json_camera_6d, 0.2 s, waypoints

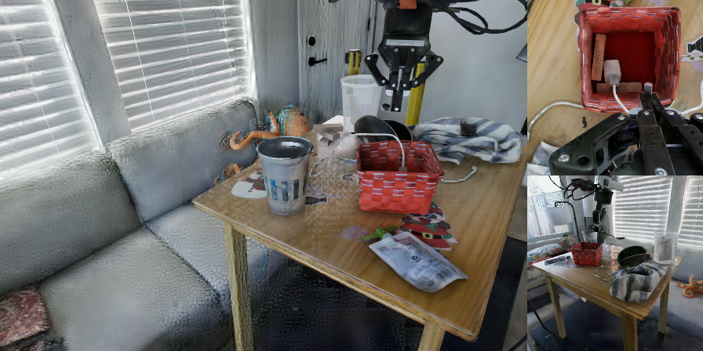R 237 -127 580, -4 97 22, -97 -10 24, 5. Camera 346, -7 -88 -48
{"arm": {"position": [0.237, -0.127, 0.580], "rotation": [-0.252, 0.206, -0.946, -0.967, -0.098, 0.236], "gripper": 0.005}}

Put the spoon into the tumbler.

{"arm": {"position": [0.201, -0.135, 0.562], "rotation": [-0.342, 0.109, -0.933, -0.936, -0.125, 0.328], "gripper": 0.000}}
